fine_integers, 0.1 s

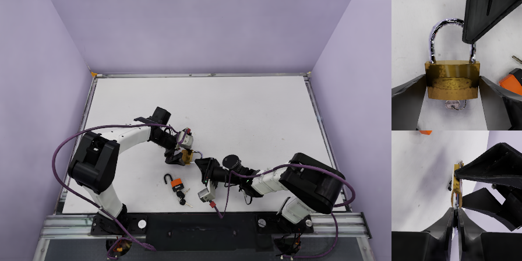R 215 12 81, 27 88 -40, 12 38 92, 8. L 254 60 71, -19 -78 -60, -98 22 3, 67. Camera -156 7 953, 51 1 -86, 0 -100 -2
21518,1203,8113,3776,24798,16200,776,25406,6043,7071,14547,-17921,6977,6689

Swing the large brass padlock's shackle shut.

21300,1109,8975,3628,24954,16498,0,25258,5497,8108,13758,-17587,7411,2521
